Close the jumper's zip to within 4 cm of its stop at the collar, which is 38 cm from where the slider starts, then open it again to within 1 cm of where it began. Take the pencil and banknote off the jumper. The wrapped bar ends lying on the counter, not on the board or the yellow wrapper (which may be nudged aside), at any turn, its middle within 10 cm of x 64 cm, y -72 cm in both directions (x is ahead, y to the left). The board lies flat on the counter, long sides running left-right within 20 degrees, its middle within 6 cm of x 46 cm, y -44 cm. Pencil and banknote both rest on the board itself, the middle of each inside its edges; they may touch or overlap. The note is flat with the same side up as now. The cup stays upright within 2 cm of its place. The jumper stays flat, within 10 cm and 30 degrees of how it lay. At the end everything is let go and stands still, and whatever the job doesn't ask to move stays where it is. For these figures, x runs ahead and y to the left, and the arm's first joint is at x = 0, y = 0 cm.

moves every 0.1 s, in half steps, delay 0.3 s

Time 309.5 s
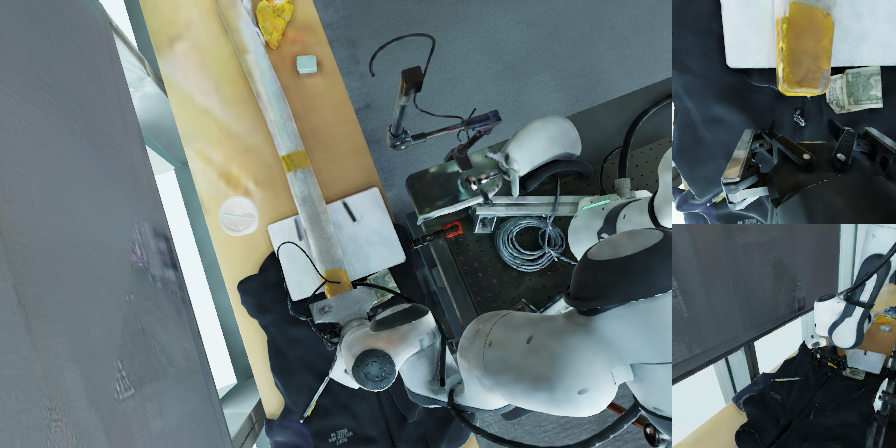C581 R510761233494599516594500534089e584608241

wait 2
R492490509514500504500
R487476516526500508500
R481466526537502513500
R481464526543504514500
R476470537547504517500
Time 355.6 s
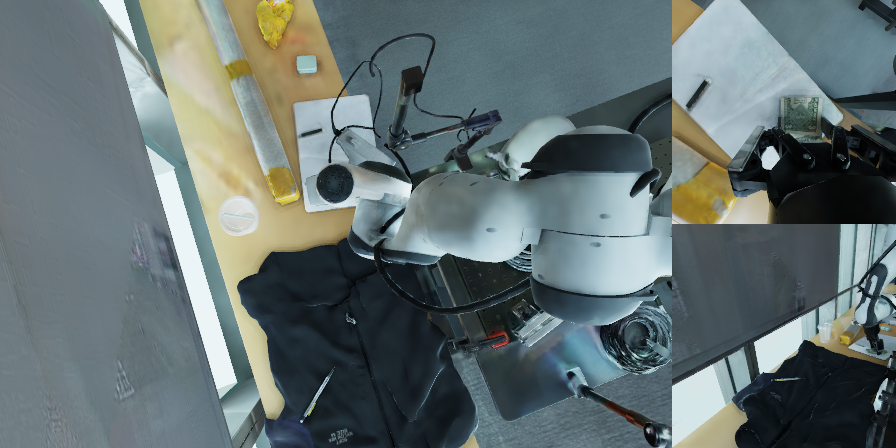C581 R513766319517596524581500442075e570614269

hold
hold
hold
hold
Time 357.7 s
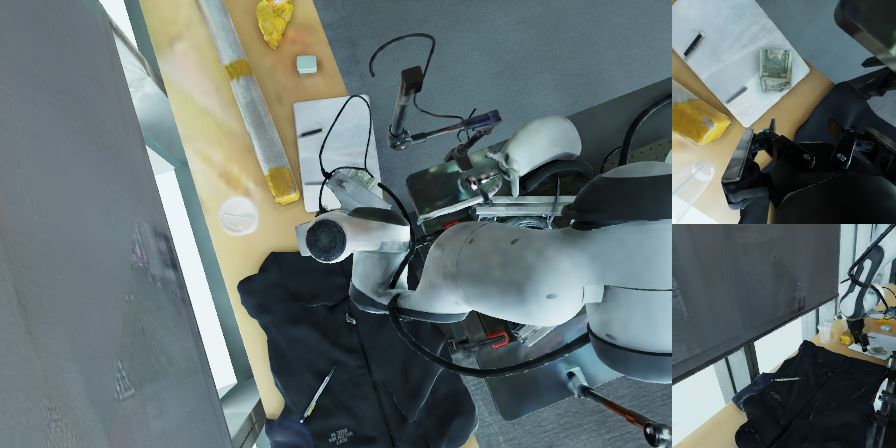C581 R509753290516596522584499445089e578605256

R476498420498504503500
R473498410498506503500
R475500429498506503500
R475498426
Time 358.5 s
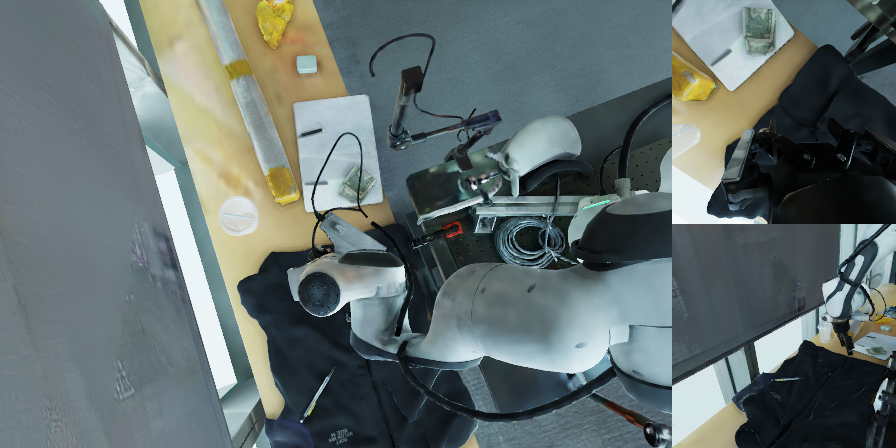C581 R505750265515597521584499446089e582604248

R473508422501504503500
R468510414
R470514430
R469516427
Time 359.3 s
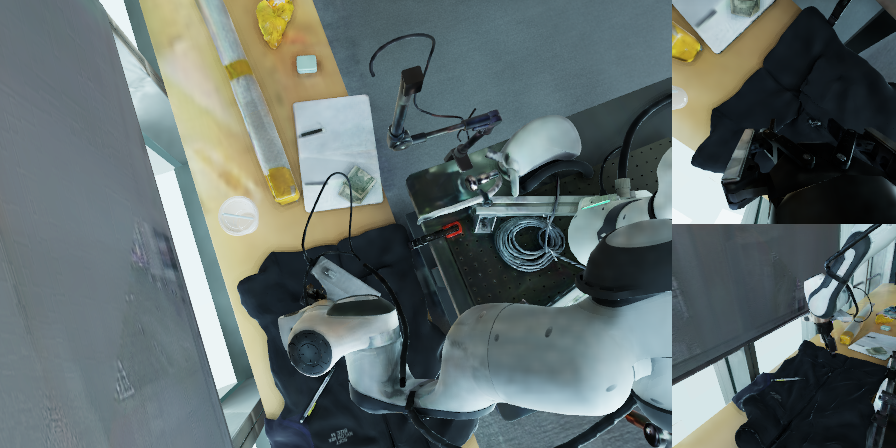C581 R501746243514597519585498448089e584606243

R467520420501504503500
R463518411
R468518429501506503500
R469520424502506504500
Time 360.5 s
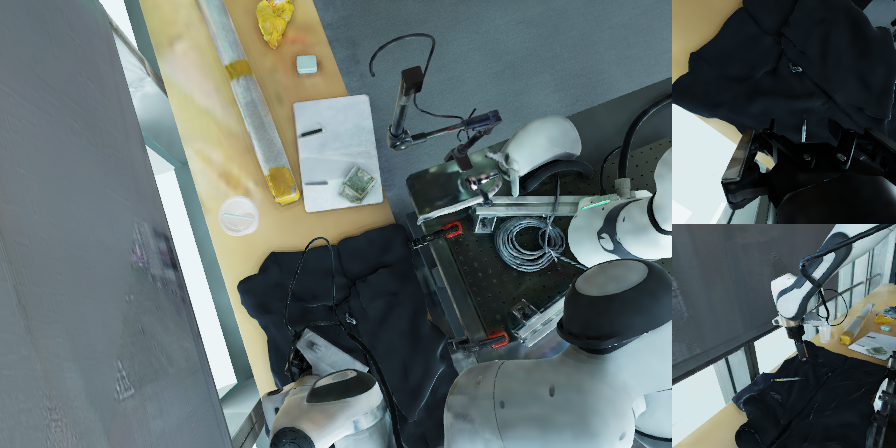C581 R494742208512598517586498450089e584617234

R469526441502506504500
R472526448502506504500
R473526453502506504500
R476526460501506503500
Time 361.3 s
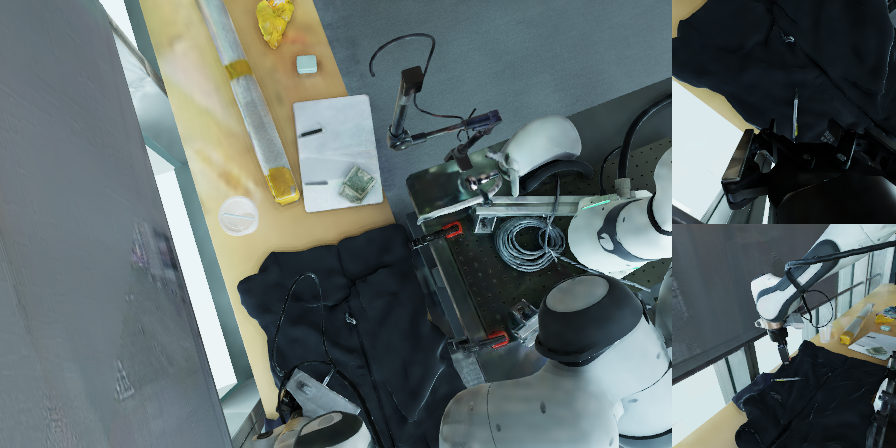C581 R491741192511598517587498451089e582628231

R482526476499508504500
R482526481499508504500
R484526487501508503500
R487526491501508503500
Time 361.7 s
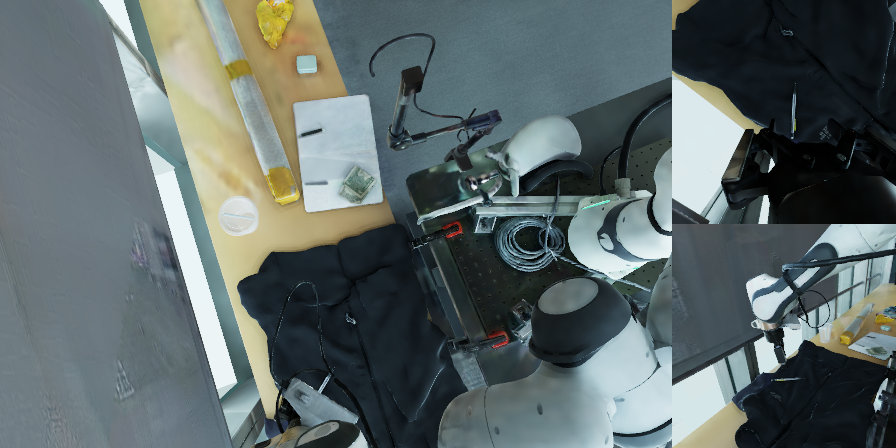C581 R490741189511598517587499451089e582631231

R487526494501508503500
R488526497501508503500
R489526498501508503500
R488522497
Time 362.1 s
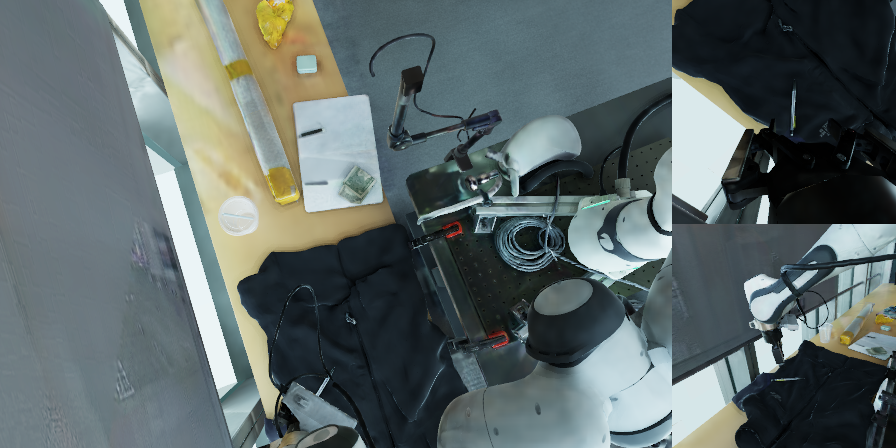C581 R490741187511598517587499451089e582633230

R487510494
R488500492
R492492494
R497492498
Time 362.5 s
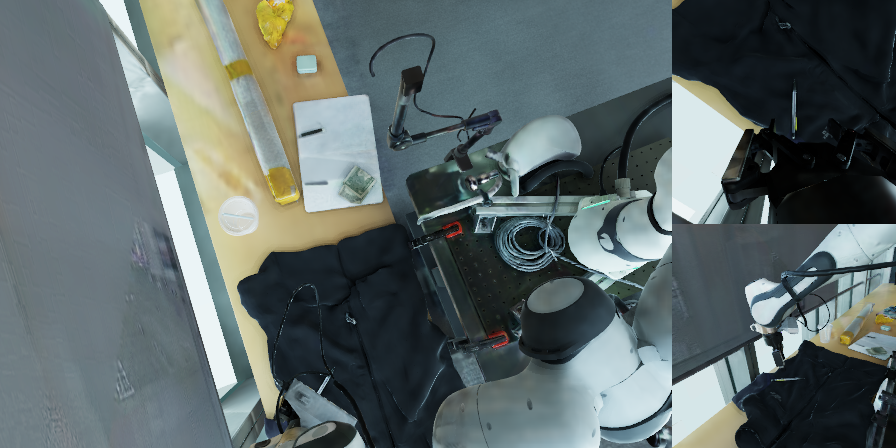C581 R489745187511598516585499448089e581636231

R500494500
R503498502
R505500503
R505500503
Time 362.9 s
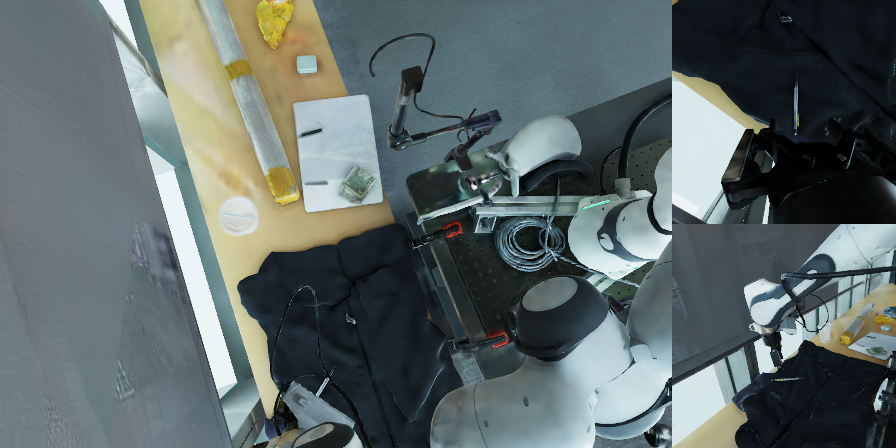C581 R488744186510598516585500448089e580638231

R503500502
R503500502
R503500502
R503500502
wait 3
R504526508500498500460
R507548512500498500460
R507562512500498500460
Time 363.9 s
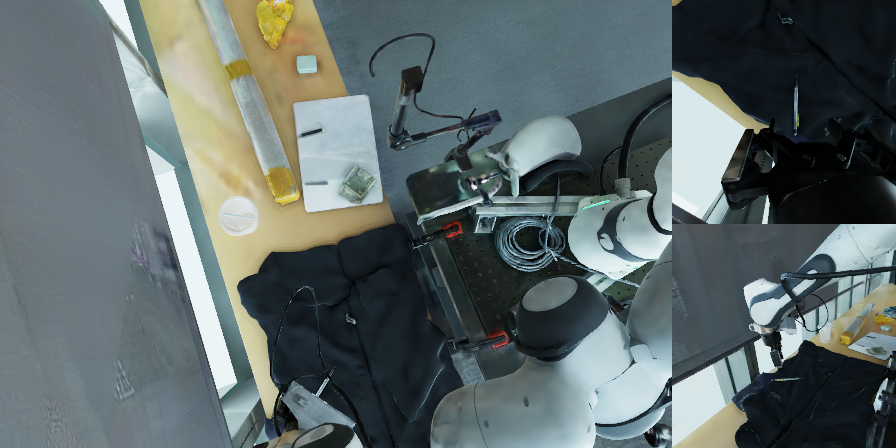C581 R488744186510598517585500448089e580638231

R500556507499498502460
R495552504498498503461
R490544501495498504470
R487538498495498504479
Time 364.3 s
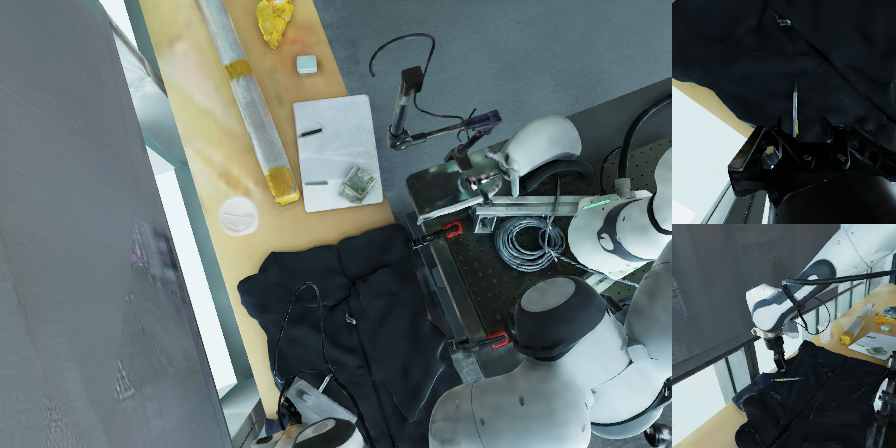C581 R491751189512598518585499448059e580639231

R488534497495498504488
R486528496495498504500
R484526494494498506500
R486524493494498506500
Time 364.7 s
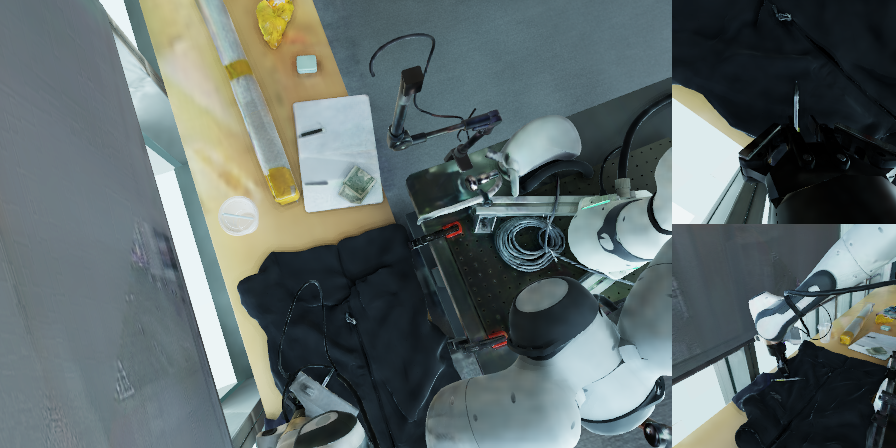C581 R491756190512597519585499448028e580642231

R486526493494498506500
R487526494495498504500
R487522494495498504500
R486516493495498504500
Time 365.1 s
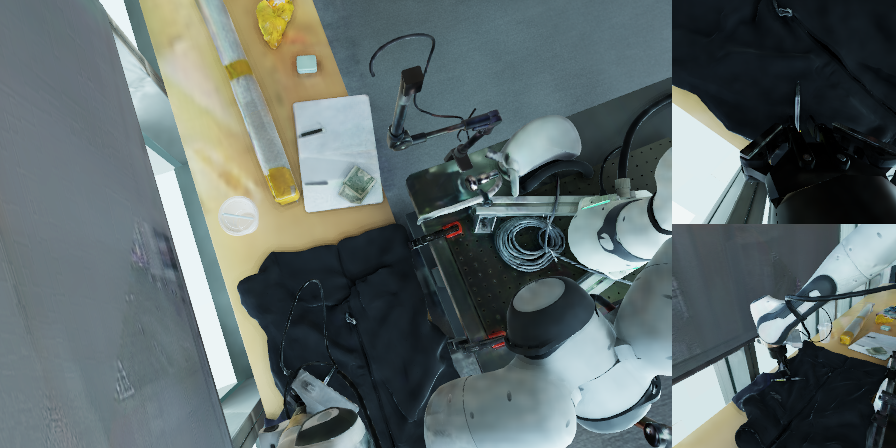C581 R491759191512598519585500448028e580643231

R484510492495498504500
R482508491495498504500
R482506491495498504500
R482506491495498504500
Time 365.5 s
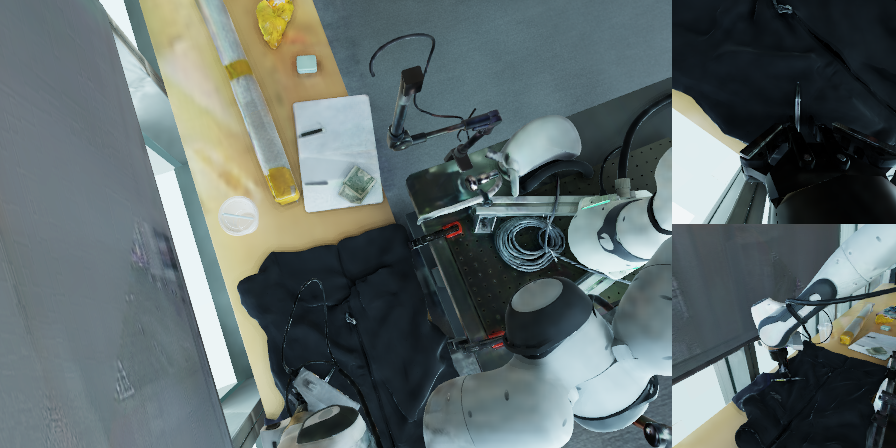C581 R492761191512597519585500448028e580644231

R484506492495498504500
R488506492
R490506493
R492506494
R492504494
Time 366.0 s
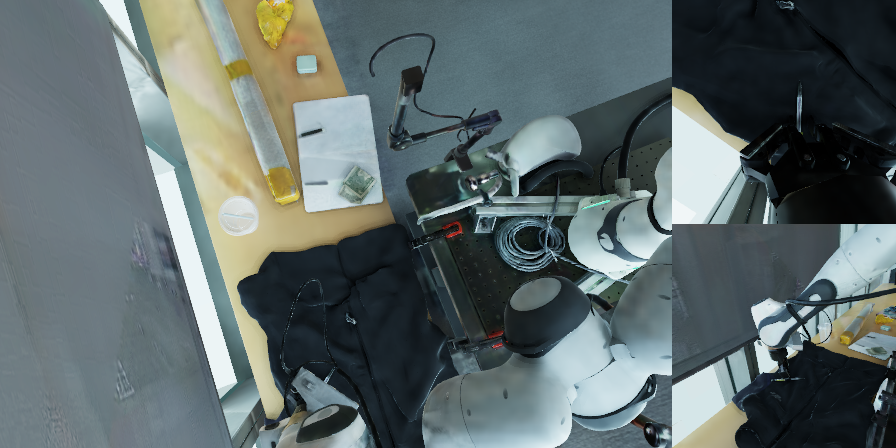C581 R491761191511598518585500448028e580645231

R493504496
R493504496
R493504496
R495504497
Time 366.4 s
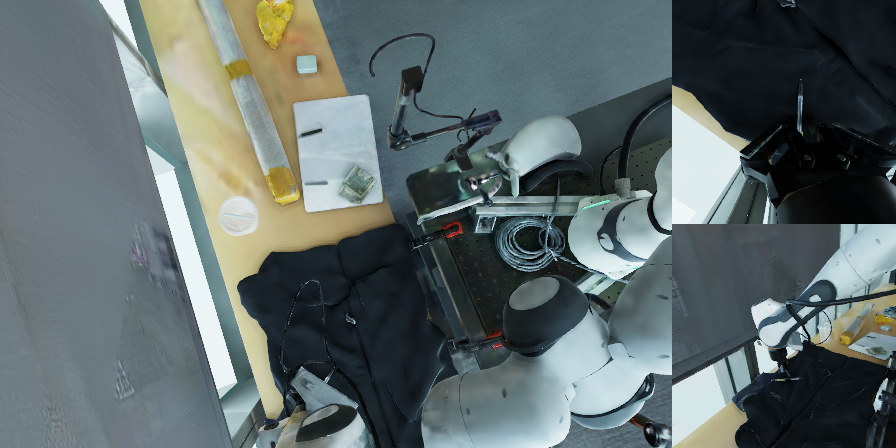C581 R491761190511598518586500448028e580646232

R495502497
R495502497
R495502497
R495502497
R495502497
R495502497
R495502497
R495502497
R495502497497500501472
R495502497497500501472
R498504496497500501475
R505506496500500500484
R514506497501500498493
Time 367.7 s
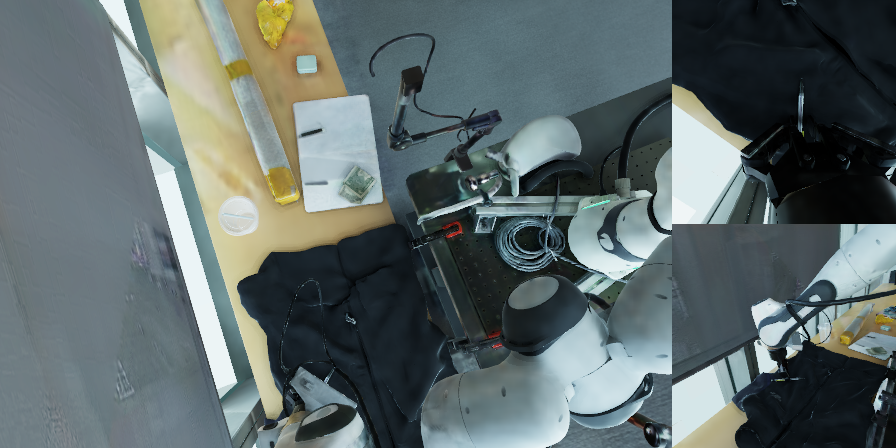C581 R490761190510598517586500449021e579646232

R513504499501500498494
R514504500501500498494
R514504500501500498494
R513504502
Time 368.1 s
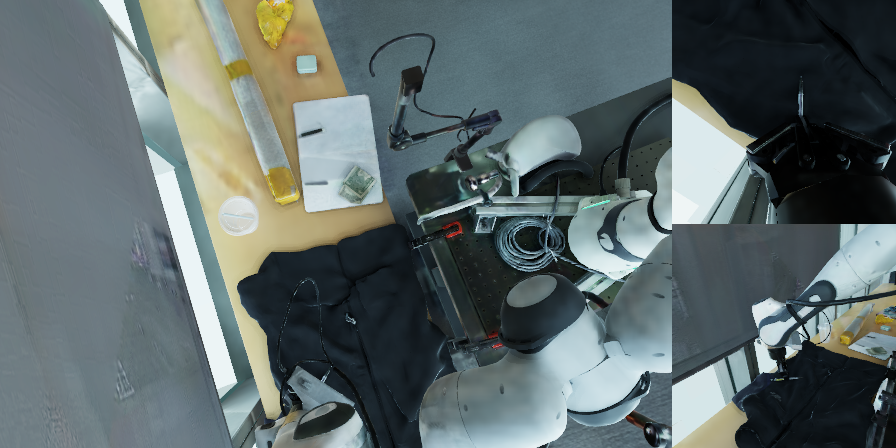C581 R488761190509598516586501449007e579646232

R512504503
R509502504
R509502504
R509502504
R509502504
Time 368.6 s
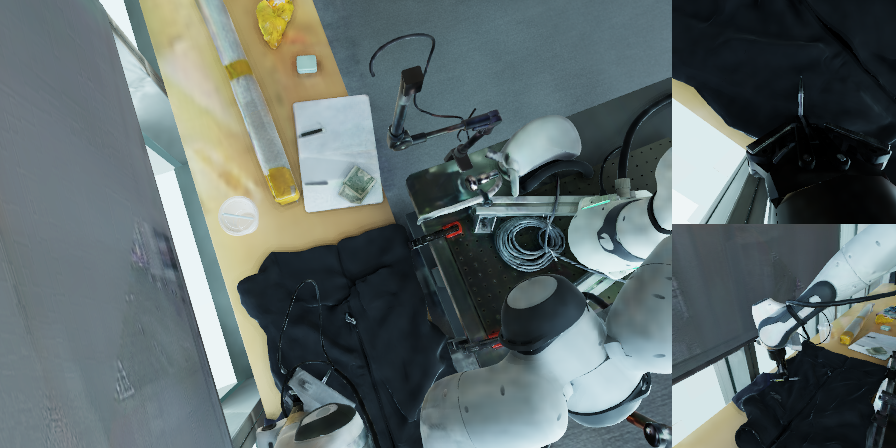C581 R489761189509598516586501449007e579646232

R509500504
R509500504
R508500506
R508500506
R508500506
R508500506
R508500506
R508500506
R508500506
R508500506
R508500506
R512466525
R515432546
R517428576
R516428602
R511434618502500497494
R510444593
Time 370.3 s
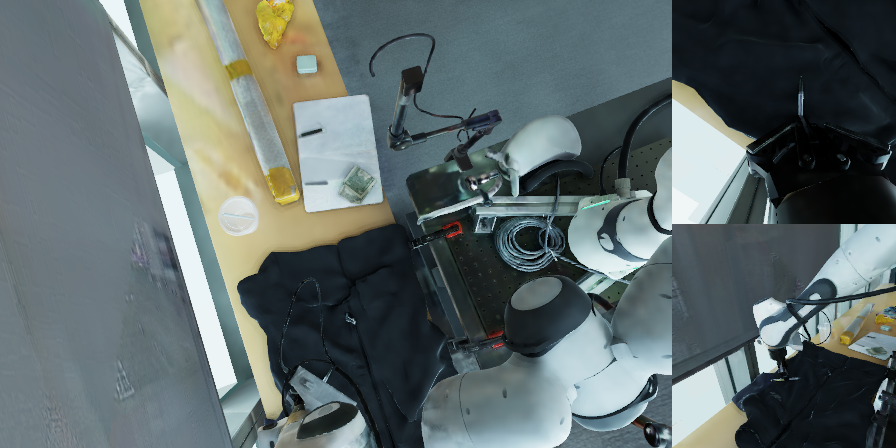C581 R490760191509598515586500449007e580641232

R510454593
R507460594501498498494
R505464604
R502464588
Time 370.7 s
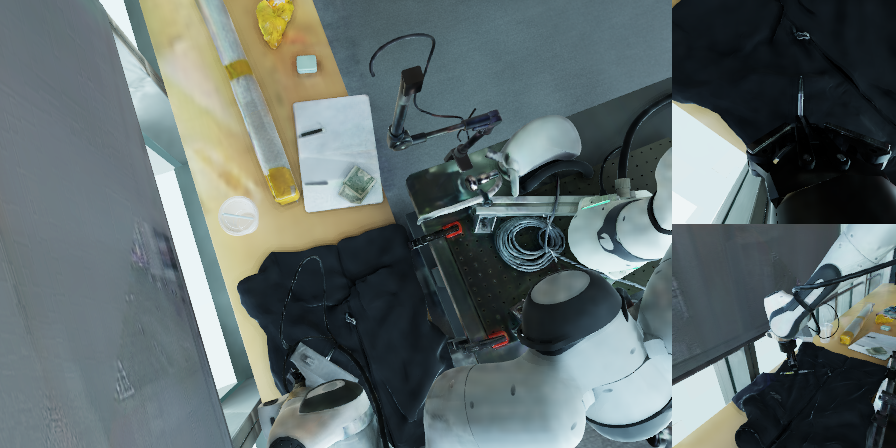C581 R490756204510598516586500449007e580630233

R502462590
R500462594500498500494
R501462604
R500462587
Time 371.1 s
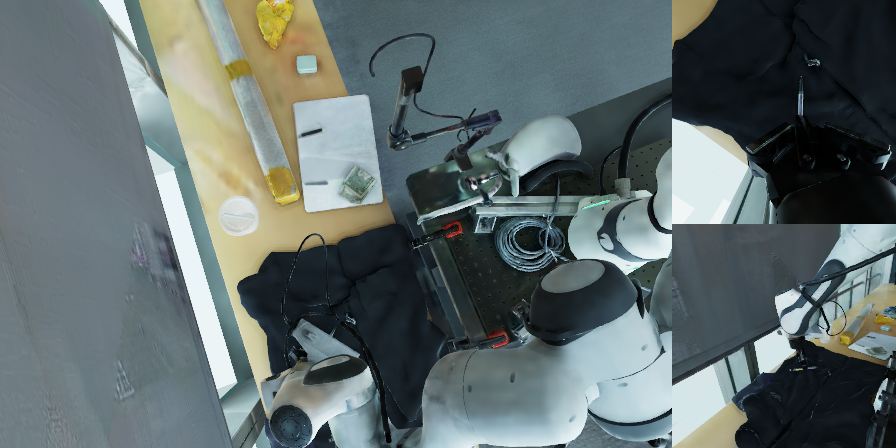C581 R491756216510598517587500450006e580625236

R499462588497498501494
R500462591
R499464600499496502494
R500464584
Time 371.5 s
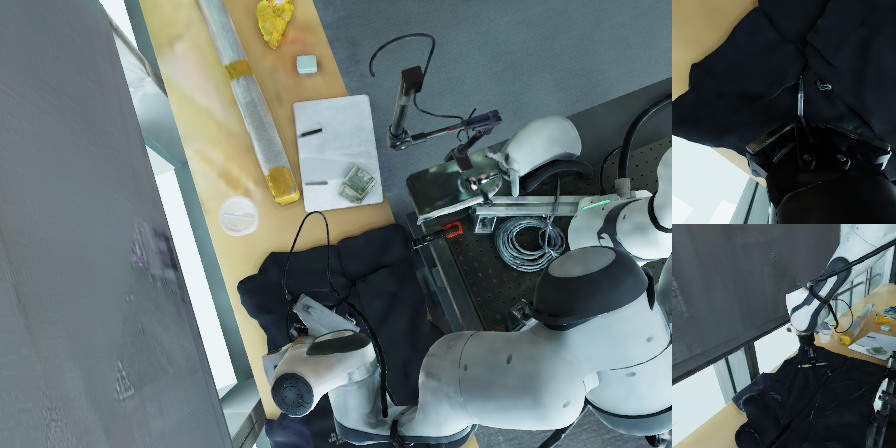C581 R491757229510598517587500451006e579621239

R500464584
R499464588
R500464598
R498464583
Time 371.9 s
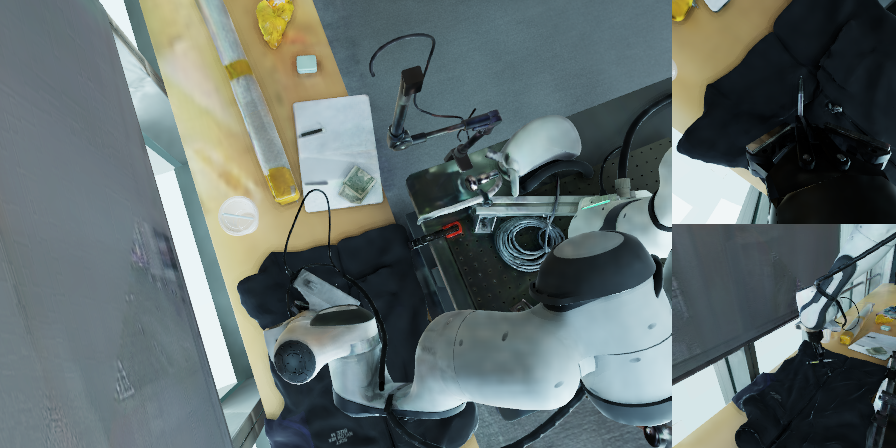C581 R491757239510598517588500452006e578618242

R499464585497498501494
R496464589
R498466597497496501494
R496466582
